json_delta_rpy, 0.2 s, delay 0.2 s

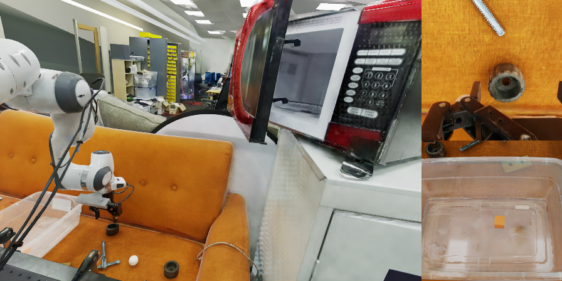R 564 141 78, -2 1 -100, -2 100 1, 87. Camera -123 -446 790, 93 17 -33, 20 -98 8

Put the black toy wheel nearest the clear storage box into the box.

{"arm": {"position": {"x": 0.4, "y": -0.3, "z": 0.6}}}
